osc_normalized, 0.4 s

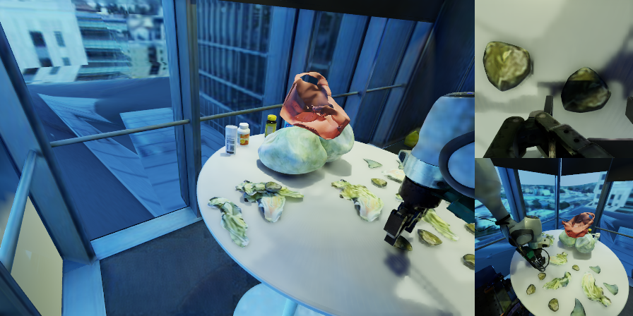R 435 -8 24, -2 -2 -100, 1 100 -2, 76. Camera 312 557 444, 73 -48 -48, -53 -85 5

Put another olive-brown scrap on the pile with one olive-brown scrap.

[0.002, 0.001, -0.002, 0.000, 0.000, 0.000, -0.71]
